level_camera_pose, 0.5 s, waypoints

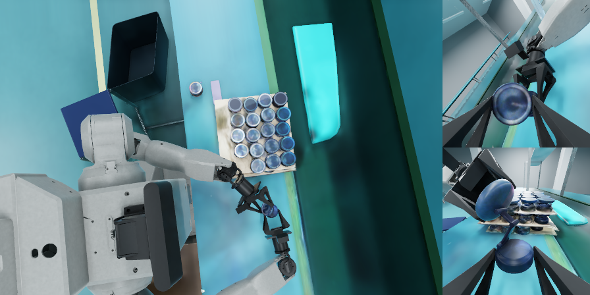R 211 1118 -154, -24 8 97, 97 1 24, 57. L 173 1049 -120, 72 17 -67, -57 69 -45, 61. Camera 1216, 0 99 11, 100 0 0
R553780212476508597597501524057 L543762220572517433443569455061

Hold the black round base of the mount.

R553779212476508597597501524017 L543763220575511434448571453020
